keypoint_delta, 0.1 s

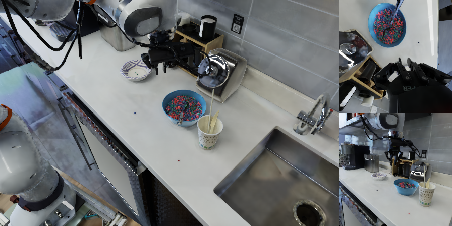R -34 552 716, -3 98 19, -95 3 -30, 28. Camera 741, 0 74 67, 100 0 0

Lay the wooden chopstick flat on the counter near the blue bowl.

R524491453503495513509497524
